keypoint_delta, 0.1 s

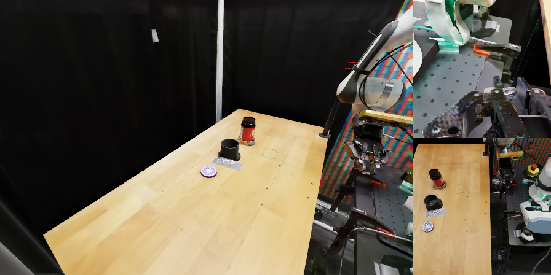R 537 375 431, -37 52 -77, -91 -6 40, 24. Camera 460, 0 50 87, 100 0 0

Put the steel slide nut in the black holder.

R400458534518532525560532496
